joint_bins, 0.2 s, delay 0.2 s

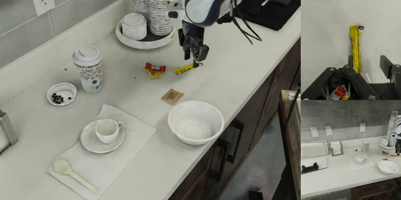R joints -19 12 -12 -137 2 148 -71, 419 -260 44, -3 0 -100, -63 78 2, 46. Camera 407 663 754, 12 -70 -70, -99 -16 0

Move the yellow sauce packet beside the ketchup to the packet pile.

129 128 127 128 128 128 128 139
